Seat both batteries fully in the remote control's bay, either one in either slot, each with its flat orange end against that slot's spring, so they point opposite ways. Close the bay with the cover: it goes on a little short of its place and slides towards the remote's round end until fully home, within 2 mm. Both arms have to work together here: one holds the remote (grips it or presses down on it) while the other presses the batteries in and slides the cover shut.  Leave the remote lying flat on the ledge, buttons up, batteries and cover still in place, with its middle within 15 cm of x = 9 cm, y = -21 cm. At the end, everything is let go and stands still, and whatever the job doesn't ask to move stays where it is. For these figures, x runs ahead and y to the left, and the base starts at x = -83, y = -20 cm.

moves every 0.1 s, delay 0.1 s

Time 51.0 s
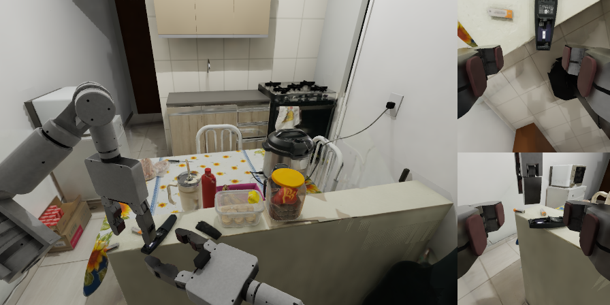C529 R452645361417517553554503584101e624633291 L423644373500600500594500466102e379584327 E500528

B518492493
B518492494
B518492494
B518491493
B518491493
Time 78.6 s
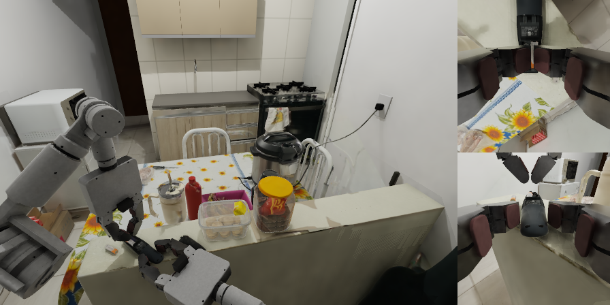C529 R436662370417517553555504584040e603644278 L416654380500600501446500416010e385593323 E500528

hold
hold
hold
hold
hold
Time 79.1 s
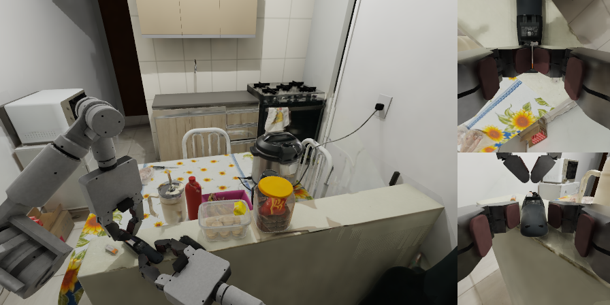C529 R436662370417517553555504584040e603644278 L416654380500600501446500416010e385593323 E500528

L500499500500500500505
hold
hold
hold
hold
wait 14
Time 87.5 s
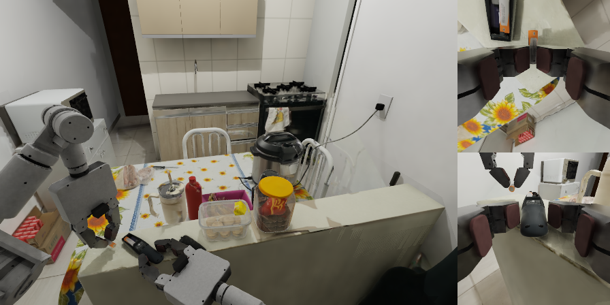C529 R436662370417517553555504584040e603644278 L397657377500600500455500411016e373598319 E500528

L507490508501502503500
L508490510502502505500
L511490511504503508500
L512491512506503511500
L514493513507504513500
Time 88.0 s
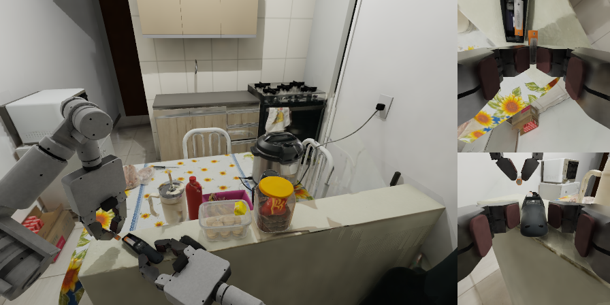C529 R436662370417517553555504584040e603644278 L401652382490599505451499413016e379593322 E500528

L514494513508504514500
L513496510508503513500
L513499508507503512500
L510501505506502510500
L508503502505502509500e520512498
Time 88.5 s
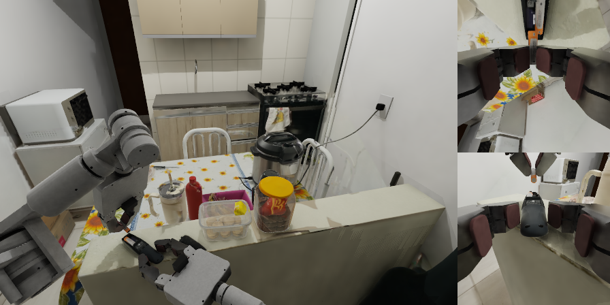C529 R436662370417517553555504584040e603644278 L407649388468593520447500415016e391593324 E500528

L506504500503501507500e517513497
L505505498502501504500
L503502499
hold
hold
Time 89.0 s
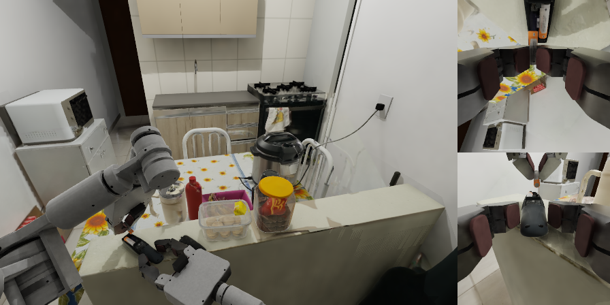C529 R436662370417517553555504584040e603644278 L410651388460588525445499416016e397597324 E500528

hold
L501503497500499500500
L503506495
L504507496
L505506497
L504505498e508508497
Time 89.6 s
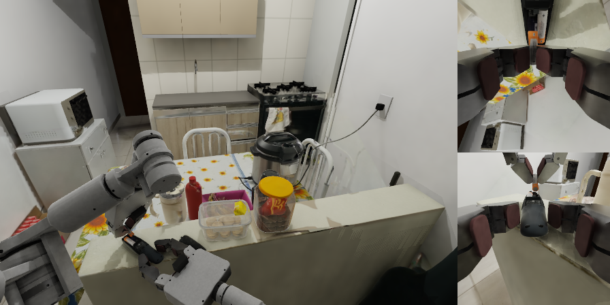C529 R436662370417517553555504584040e603644278 L410653386460588524446499416016e397599323 E500528

L503503499e508508497
L503502498
L501501499
hold
hold
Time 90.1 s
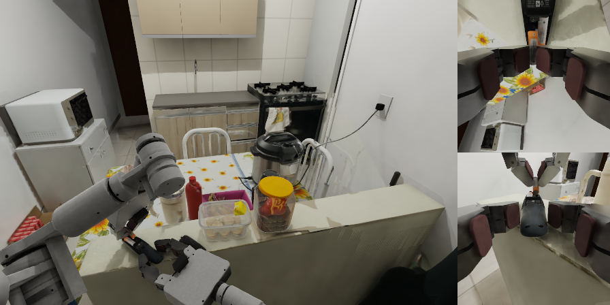C529 R436662370417517553555504584040e603644278 L412654386460588525446499416016e400601322 E500528

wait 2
L502501500
L504502500
L503503499
L501504499
L502504499
L502503499
L502502498
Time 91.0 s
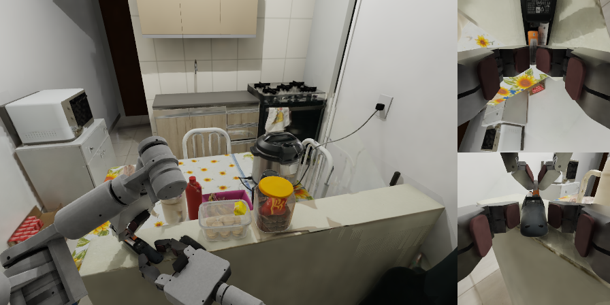C529 R436662370417517553555504584040e603644278 L413656385460588524446499416016e400602321 E500528

L501501498e505506497
L501501499e506506497
L502501498
hold
hold
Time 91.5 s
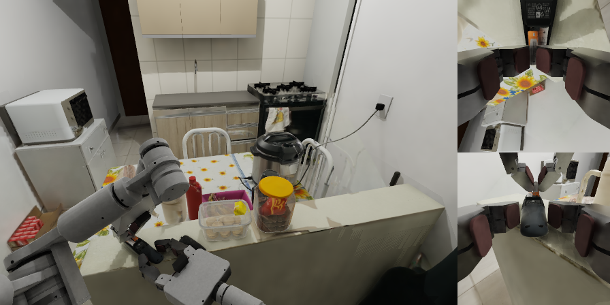C529 R436662370417517553555504584040e603644278 L414656385460588525446499416016e402604321 E500528

hold
hold
L501500500500500500514
L501500500500500500514
L500499500
L501498500500500500505
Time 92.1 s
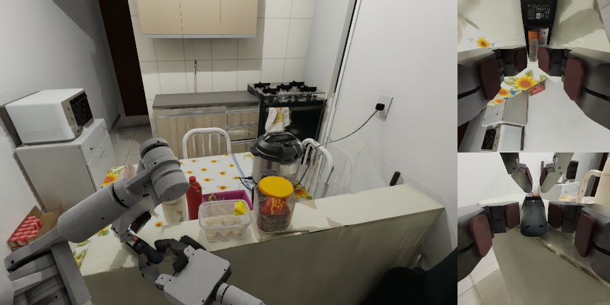C529 R436662370417517553555504584040e603644278 L414656385460588525446499416028e402604321 E500528

L502496499500500499500
L502495499
L501495500496500494500
L500494501493500489505
L497494503490499483500
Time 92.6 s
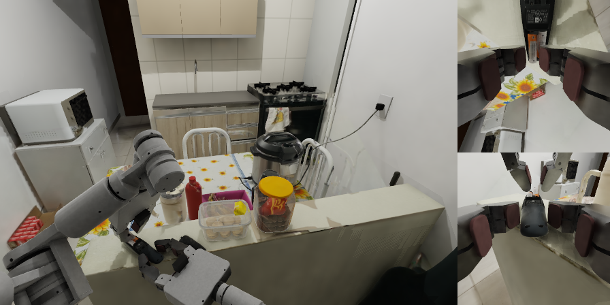C529 R436662370417517553555504584040e603644278 L415655384466592521446499416031e401602321 E500528

L495497503487499478500
L493497504488498478500
L493498504490498481505
L496498503495499490500
L498499501
